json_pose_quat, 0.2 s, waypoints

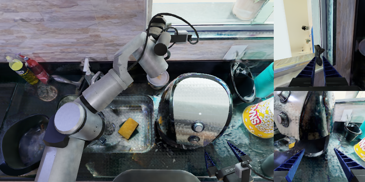R 249 -310 290, 93 29 -25, 30 -96 1, 103. L 692 -86 510, 85 -28 -45, -46 1 -89, 24. Camera 139 -2 1027, 45 2 -89, 0 -100 -3
{"right": {"position": [0.249, -0.310, 0.290], "rotation": [0.089, -0.781, -0.120, -0.606], "gripper": 0.103}, "left": {"position": [0.692, -0.086, 0.510], "rotation": [0.278, -0.543, 0.656, -0.445], "gripper": 0.024}}

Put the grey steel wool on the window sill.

{"left": {"position": [0.703, -0.083, 0.484], "rotation": [0.277, -0.545, 0.655, -0.443], "gripper": 0.000}}
